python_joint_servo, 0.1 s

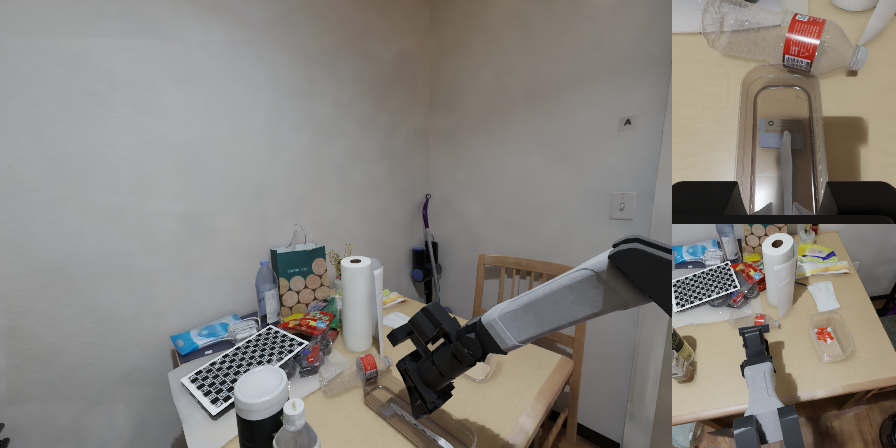R joints 4 115 72 -10 1 4, 461 32 48, 61 3 -80, 0 -100 -3, 18. Camera 164 455 525, 79 -60 -14, -61 -79 -4
arm.servo_j([0.066, 1.999, 1.250, -0.172, 0.012, 0.069])
arm.gripper.move(0.018)

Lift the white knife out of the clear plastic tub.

arm.servo_j([0.071, 2.052, 1.258, -0.177, 0.030, 0.072])
arm.gripper.move(0.017)
